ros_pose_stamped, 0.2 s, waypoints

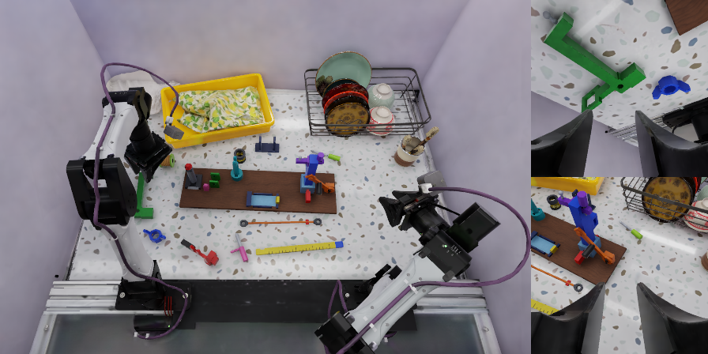R 191 -296 245, 88 41 -22, 43 -90 1, 32. L 320 354 129, -9 2 -100, -61 -79 4, 44. Camera -159 8 966, 49 -1 -87, 0 -100 1
right_pose: {position: {x: 0.1908, y: -0.2955, z: 0.2454}, orientation: {x: -0.762, y: -0.173, z: -0.610, w: 0.133}}
right_gripper: {position: 0.0321}
left_pose: {position: {x: 0.3198, y: 0.3543, z: 0.1292}, orientation: {x: 0.946, y: -0.322, z: -0.046, w: 0.003}}
left_gripper: {position: 0.0440}

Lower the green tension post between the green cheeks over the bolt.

right_pose: {position: {x: 0.1910, y: -0.2957, z: 0.2452}, orientation: {x: -0.763, y: -0.169, z: -0.610, w: 0.131}}
right_gripper: {position: 0.0330}
left_pose: {position: {x: 0.3096, y: 0.3927, z: 0.1112}, orientation: {x: 0.986, y: -0.135, z: -0.092, w: -0.032}}
